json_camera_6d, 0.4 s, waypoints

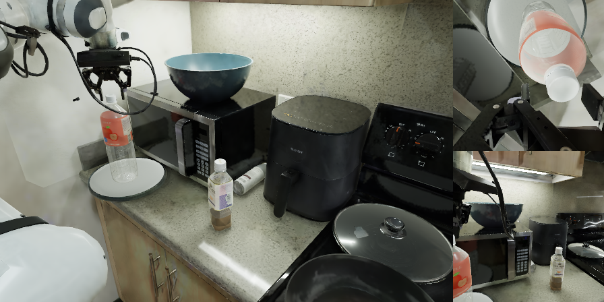R -362 -172 986, -5 77 63, -97 11 -22, 60. Camera 618, 0 -89 -46
{"arm": {"position": [-0.362, -0.172, 0.986], "rotation": [0.237, 0.626, -0.742, -0.970, 0.111, -0.217], "gripper": 0.060}}

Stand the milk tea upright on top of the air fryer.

{"arm": {"position": [-0.338, -0.191, 0.940], "rotation": [0.245, 0.677, -0.694, -0.967, 0.116, -0.228], "gripper": 0.060}}
